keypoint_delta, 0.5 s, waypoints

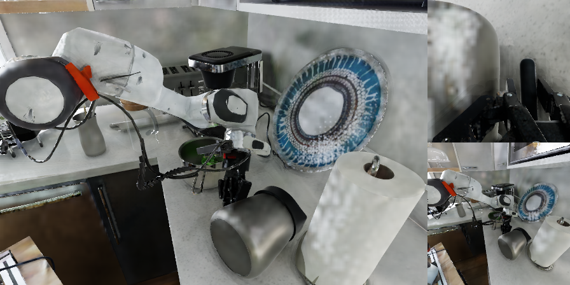R 30 499 456, -17 72 -68, -45 55 70, 31. Camera 536, -1 52 85, 100 2 0

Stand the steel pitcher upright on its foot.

R498508500497505505501499498
